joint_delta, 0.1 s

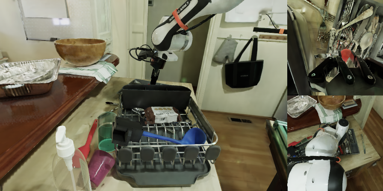R joints 2 38 -17 -100 26 143 131, 687 -155 100, 18 6 -98, 30 -95 0, 29. Camera 396 604 454, 36 -82 -45, -91 -42 4

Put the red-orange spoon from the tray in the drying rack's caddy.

R517413485474485454510471
